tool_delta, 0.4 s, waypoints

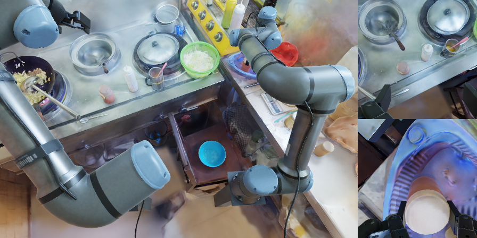R 406 907 852, 0 100 0, 38 -1 92, 52. L -344 453 557, 2 89 46, 100 -1 -4, 88. Camera 999, -1 89 46, 100 1 0

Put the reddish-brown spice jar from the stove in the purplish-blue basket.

R500500501501500499515 L500499500500500500500
